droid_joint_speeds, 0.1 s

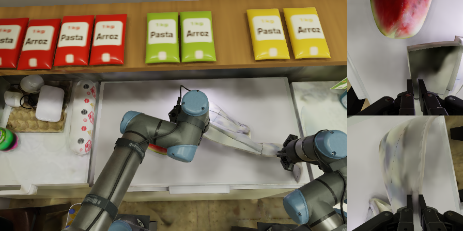R joints -61 -58 -135 -68 89 130, 323 -276 188, 14 7 -99, -97 21 -12, 9. L joints -106 -84 -115 -68 85 -95, 385 32 206, 4 -11 -99, 98 -19 6, 9. Camera 78 93 1122, 38 5 -92, 6 -100 -3

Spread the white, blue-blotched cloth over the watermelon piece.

[0.15, -0.08, 0.04, 0.03, -0.02, 0.10, 1.00, 0.13, 0.06, -0.05, -0.02, -0.01, 0.12, 1.00]
